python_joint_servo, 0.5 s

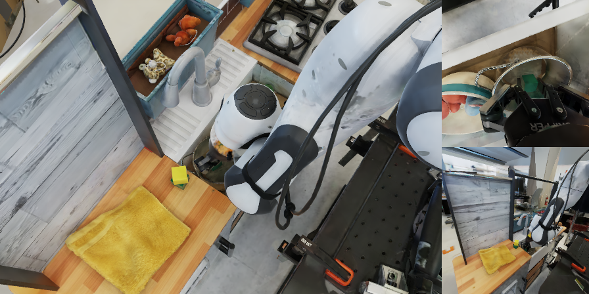R joints -2 77 5 -95 0 182 15, 602 55 38, 18 10 -98, 27 95 14, 43. Camera 401 295 948, 22 -28 -93, -79 -61 0
arm.servo_j([-0.035, 1.342, 0.095, -1.650, -0.003, 3.173, 0.266])
arm.gripper.move(0.043)

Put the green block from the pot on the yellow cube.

arm.servo_j([-0.026, 1.328, 0.089, -1.662, -0.001, 3.163, 0.262])
arm.gripper.move(0.000)
